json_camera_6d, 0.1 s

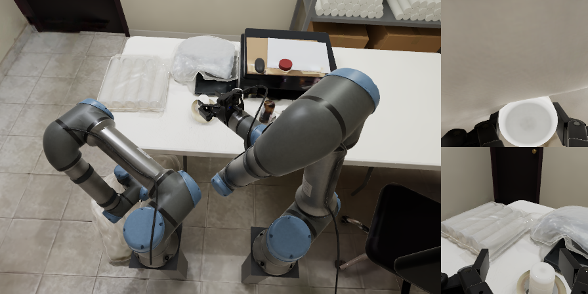R -47 -182 972, -59 -53 61, 80 -50 33, 72. L -446 264 1434, -3 52 85, -14 84 -52, 53. Camera 972, 2 -52 -85
{"right": {"position": [-0.047, -0.182, 0.972], "rotation": [-0.128, -0.680, -0.722, 0.800, -0.501, 0.331], "gripper": 0.072}, "left": {"position": [-0.446, 0.264, 1.434], "rotation": [0.989, 0.137, -0.048, -0.142, 0.844, -0.518], "gripper": 0.053}}

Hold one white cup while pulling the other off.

{"right": {"position": [-0.047, -0.182, 0.973], "rotation": [-0.128, -0.681, -0.721, 0.800, -0.501, 0.331], "gripper": 0.073}, "left": {"position": [-0.445, 0.265, 1.435], "rotation": [0.990, 0.132, -0.056, -0.142, 0.843, -0.520], "gripper": 0.040}}
